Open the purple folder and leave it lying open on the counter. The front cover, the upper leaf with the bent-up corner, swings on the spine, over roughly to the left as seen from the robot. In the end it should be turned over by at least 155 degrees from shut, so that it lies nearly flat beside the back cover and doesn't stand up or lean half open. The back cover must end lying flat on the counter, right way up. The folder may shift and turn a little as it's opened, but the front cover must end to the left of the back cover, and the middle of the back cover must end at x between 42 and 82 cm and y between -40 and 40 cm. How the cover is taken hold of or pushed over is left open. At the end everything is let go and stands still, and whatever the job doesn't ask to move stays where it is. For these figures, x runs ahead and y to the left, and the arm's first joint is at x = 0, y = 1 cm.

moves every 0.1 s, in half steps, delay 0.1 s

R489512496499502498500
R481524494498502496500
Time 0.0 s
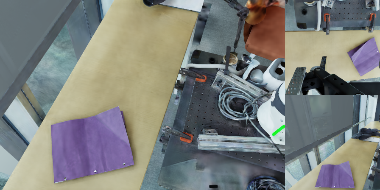C557 R549628420488597481474478406088e648553355

R452558484494506492500
R423586476490508489500
R396614467487512484500
R384634464486514480500
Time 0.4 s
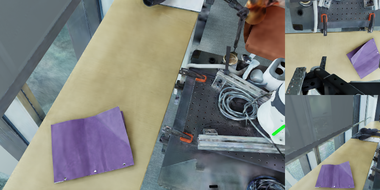C557 R544635418491597478472476407088e642551358

R377642465485514479494
R377646465484516477494
R377644470484516477492
R375640473484516477500
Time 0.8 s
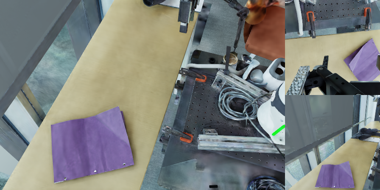C557 R529656410499595470464471411082e621545368

R371640475486516476494
R369642476486516476500
R369646474486514476494
R368648472485514479500
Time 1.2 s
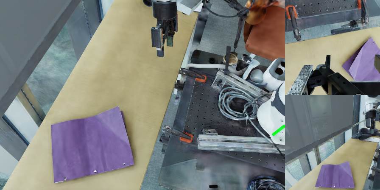C557 R512678402508591460453468418076e590549375

R367652470485516479500
R369652470485516479500
R371652466484516477500
R374650462482516478500
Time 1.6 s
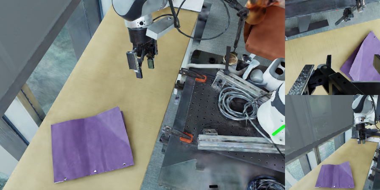C557 R496700397514587453444468423073e563563379

R380642462481514476500
R387634462480514479500
R400612470482512482500
R411592475483512484500
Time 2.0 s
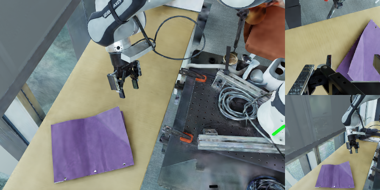C557 R483721390520582447437469428073e546582382

R430562486486510489500
R444538490487510493500
R460516496491508496500
R471500496492506497500
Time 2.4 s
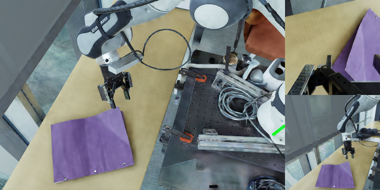C557 R477730388522580444434470431073e539594385

R479492497492506497500
R482488496495504498500
R485490496495504498500
R488490495495504498500
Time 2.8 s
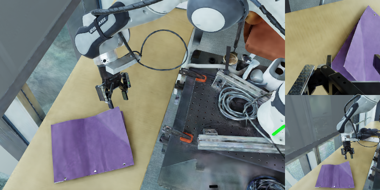C557 R475730388522579443433470432073e539597385

R491494496495504498500
R495498498
hold
hold
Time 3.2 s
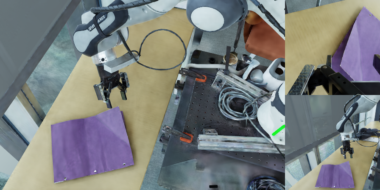C557 R474730388522578441432469434073e539597386

hold
hold
hold
hold
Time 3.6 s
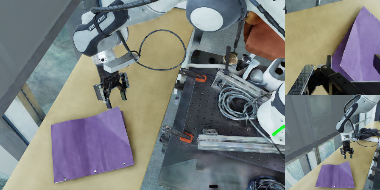C557 R473730388522577440432468434073e538598387

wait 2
R498508496
R497518490
R495544480
R490566471
R487578470503500501489
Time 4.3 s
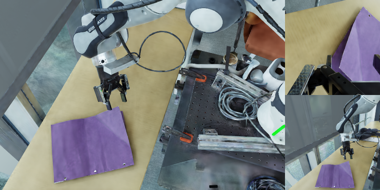C557 R474732385523576439432468434073e538600386

R487580473505500502489
R487558487506500504475
R486534498506502504484
R484514508506502504470
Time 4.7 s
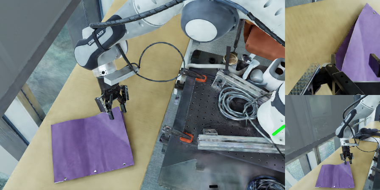C557 R474741381524576439432468434050e536605386

R484504513506502504480
R486500512506502504469
R491498509506500504474
R490488503505500502470
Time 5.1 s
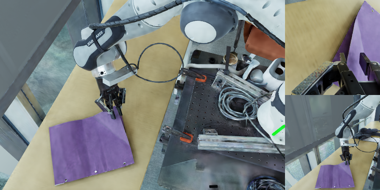C557 R472741381523576439432468434020e536605386

R488474499505500502480
R484466490506500504486
R485466483508498503492
R493454472513498509494
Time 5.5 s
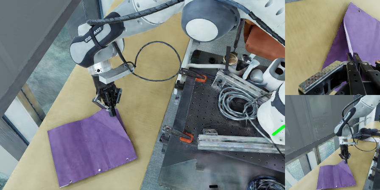C557 R469736380521576439432467435005e536603385

R496440466521500514500
R515424463530500525500
R536408460537498533500
R549414464533498530500
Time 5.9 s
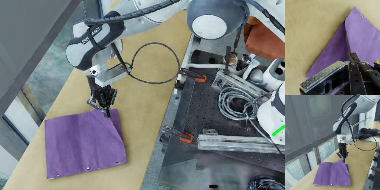C557 R464729375514584447435467431002e539593379

R560424472526496525498
R557450489518496518499
R549472504511496513499
R539488512508496507499
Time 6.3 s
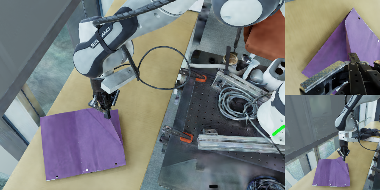C557 R467720370507589455438468428002e544580373

R529494513505496506499
R521496512505496506499
R519494511505496506498
R517492507504498504499
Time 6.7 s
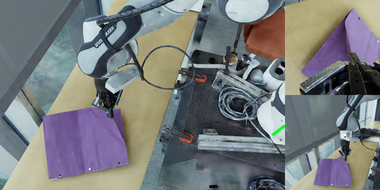C557 R469720371506590456440468427002e546578372

R515492504
R511496499
R505500497
R501502497
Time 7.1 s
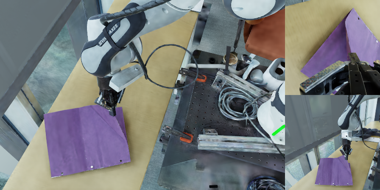C557 R471719372505590457440468426002e548576372

R499504498
R497504499
R496504502
R496504502
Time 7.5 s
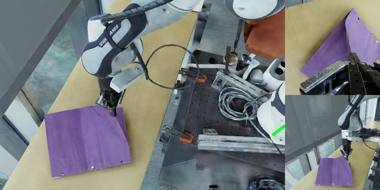C557 R471719372505590458440468426002e548575372

R496504502
R496504502
R496504502
R496504500
R504504512502504499498
R511504521503510501499
R537496547509522500499
R562488565515532499498
R591468584525546496499
R608448591533556495499
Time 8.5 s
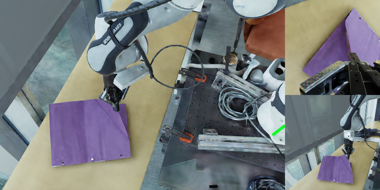C557 R476721382500593464431473432002e550572371

R606432581540558491498
R599422564544558489498
R576424531549548487498
R555428506551542486499
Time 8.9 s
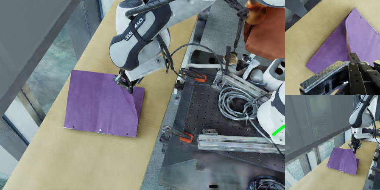C557 R488713396497599486413491451002e559564366

R529438468555530486499
R509446442557522485499
R490456413562512485499
R482464393567506482499
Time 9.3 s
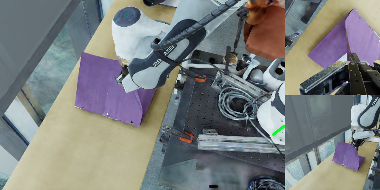C557 R490704389504599515408510462002e566559352

R477478386572500479499
R465488390580496480499
R455504397584490480499
R449516403587484481499
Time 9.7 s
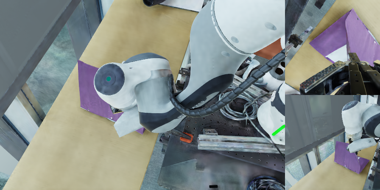C557 R489702370512591540410527466002e569563335

R446532406571474476514
R446546402554466469505
R446564406528462457510
R447574412510458448500
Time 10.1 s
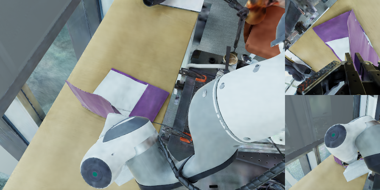C557 R485708348513572568421549463007e565581314

R448588419496458439511
R450600422488458436505
R454614431486460436509
R457626436483462435505
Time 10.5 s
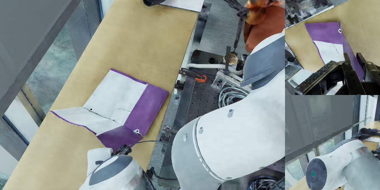C557 R480719337516571569445564447019e558594311

R464626451486466440508
R470624462486468445500
R470598462489476456500
R470574457494482465500
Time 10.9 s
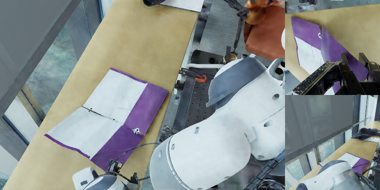C557 R476737328523571567478571433027e549613313

R468530445494490479508
R468496436494496487508
R471468443487500496523
R479452457479502499516
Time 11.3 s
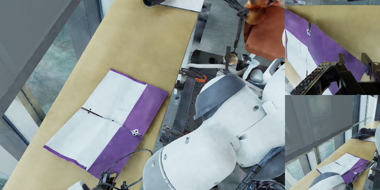C557 R471740320523571566487570430037e546622314

R487436475474504502530
R495424485468504503521
R506410495468504503532
R520398499470504502526
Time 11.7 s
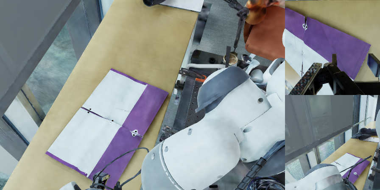C557 R467733316520578559484562423062e547616315

R529408504477504498522
R533426504483504497512
R533456504489502496500
R529482504493502495500
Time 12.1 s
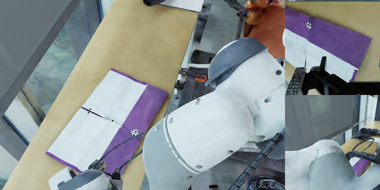C557 R466719315519584551482554418088e549601317

R525498505496500496500
R519502506
R515502504
R513498503
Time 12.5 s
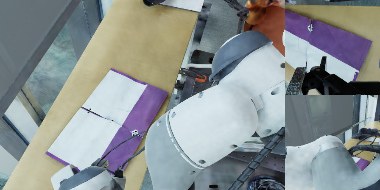C557 R468719315520584550482554418088e549598318

R508494503
R504494504
R501494506
R498496505
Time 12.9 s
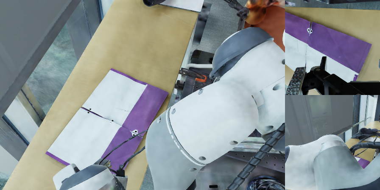C557 R470719315521585549482552417088e549597319

R497500504
hold
hold
hold
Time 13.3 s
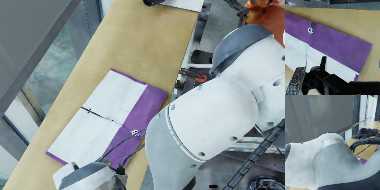C557 R470718316521585549483552416088e549596320

hold
hold
hold
hold
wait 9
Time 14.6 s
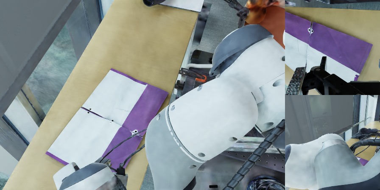C557 R470719316521585549483552417088e549596319

hold
R497498499
hold
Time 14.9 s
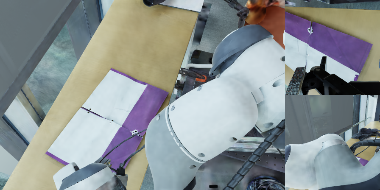C557 R470719316521585549483552417088e549596319

done
